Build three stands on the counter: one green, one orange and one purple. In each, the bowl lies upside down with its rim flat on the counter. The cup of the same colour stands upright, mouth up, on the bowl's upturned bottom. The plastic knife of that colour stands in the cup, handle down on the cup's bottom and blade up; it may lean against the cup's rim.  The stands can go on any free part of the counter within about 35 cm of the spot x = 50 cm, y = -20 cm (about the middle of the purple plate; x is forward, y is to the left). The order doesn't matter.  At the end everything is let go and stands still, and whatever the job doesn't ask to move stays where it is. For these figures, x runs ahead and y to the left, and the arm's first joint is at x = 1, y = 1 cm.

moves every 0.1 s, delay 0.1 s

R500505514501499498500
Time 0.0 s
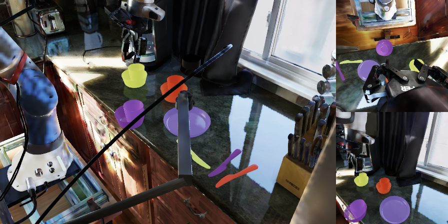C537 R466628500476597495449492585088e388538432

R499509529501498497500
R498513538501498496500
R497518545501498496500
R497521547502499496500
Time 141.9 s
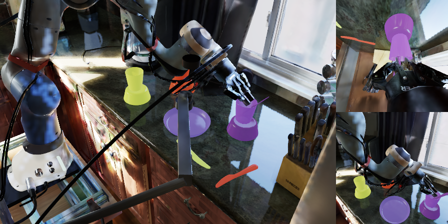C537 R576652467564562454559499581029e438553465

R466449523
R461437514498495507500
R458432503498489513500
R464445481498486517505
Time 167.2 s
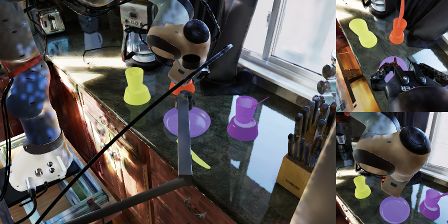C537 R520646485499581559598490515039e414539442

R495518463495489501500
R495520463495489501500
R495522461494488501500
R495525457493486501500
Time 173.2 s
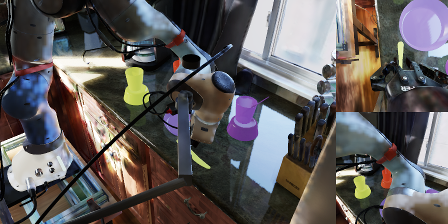C537 R520683439479594528582501557039e439549441

R504513502
R505513502
R506514501
R506514501
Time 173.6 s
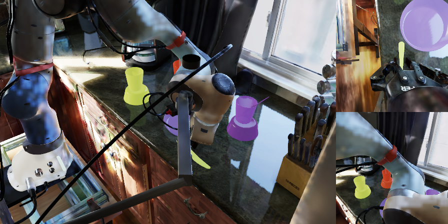C537 R520684439478594528582502557039e440550441

R507514501
R507514501
R508514502
R508514502
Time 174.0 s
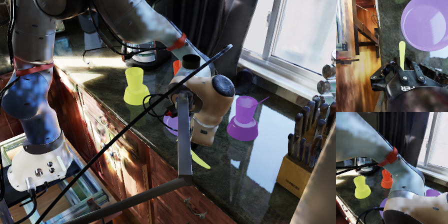C537 R520685438478594528582502557039e441550441

R500500500500500500500
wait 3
R500500500500500500461
R500500500500500500461
R500500500500500500464
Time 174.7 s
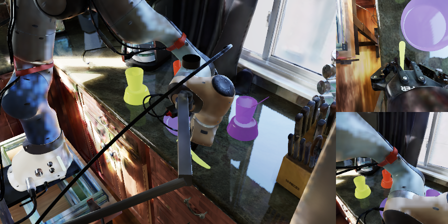C537 R520685438478594528582502557031e441550441

R499501500500500500474
R499501500500500500484
R499501500500500500484
R499501500500500500484
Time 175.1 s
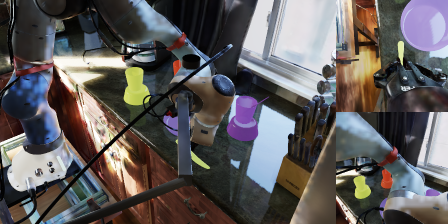C537 R520685438478594528582502557016e441550441

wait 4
R498495498
R498489497
R498473497
R498457497
R500461498
R501471499
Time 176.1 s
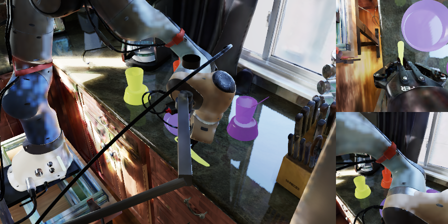C537 R519679438478593528581502558016e438548440

R501485500
R500496500
hold
hold
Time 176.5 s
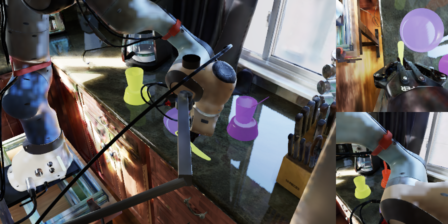C537 R519674438479593529582501558016e434546440

hold
hold
hold
hold
